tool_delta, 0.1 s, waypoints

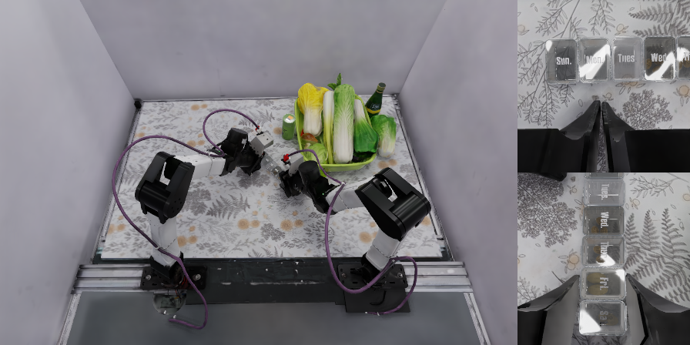R 71 917 525, -52 51 69, 80 0 60, 40. L -28 913 589, 61 66 43, 59 -1 -81, 4. Camera 943, -3 85 52, 100 3 0

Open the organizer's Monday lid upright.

R495501501499499500480 L507495518502502498499
